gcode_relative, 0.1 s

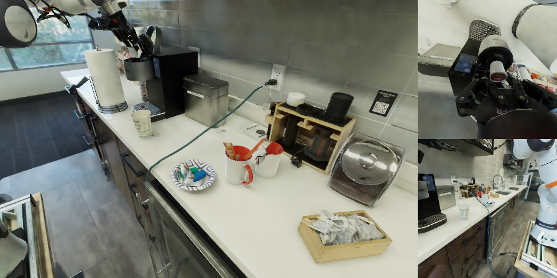R 647 504 352, 44 14 -89, -32 95 -1, 49. Camera 256 -573 510, 54 66 -53, 78 -62 2

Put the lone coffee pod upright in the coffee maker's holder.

G91 G1 X0.3 Y0.1 Z-2.2 A0.0 B0.0 C0.0 S29.6
